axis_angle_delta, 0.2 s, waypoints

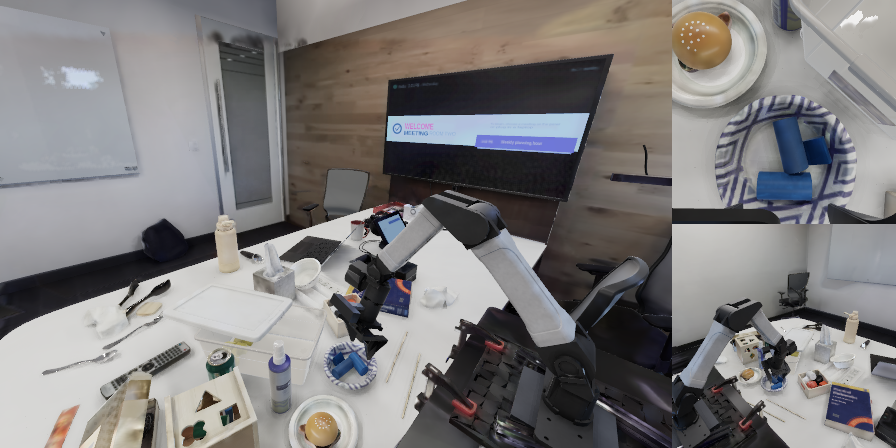R 416 29 75, 14 43 -89, 96 -29 1, 74. Camera 87 534 648, 62 -71 -34, -75 -66 3

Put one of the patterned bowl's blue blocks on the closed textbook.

position: -0.2 0.4 -1.7; rotation: -0.84 0.34 -0.42 2.4; gripper: 7.4
